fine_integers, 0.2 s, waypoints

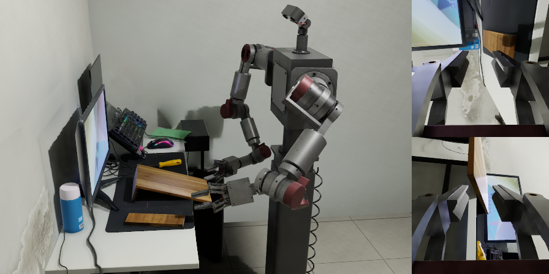R 312 -82 -4, 74 66 9, -12 0 99, 34. L 398 329 84, 97 -7 -21, -21 7 -98, 34. Camera 520 1773 856, -10 -93 -34, -99 11 0
31203,-8250,-404,6553,16411,17300,3413,39764,32943,8406,-12785,14538,-11165,3355

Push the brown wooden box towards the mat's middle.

31213,-8232,-418,6574,16413,17314,3476,39629,32956,8601,-12663,14503,-11278,3458
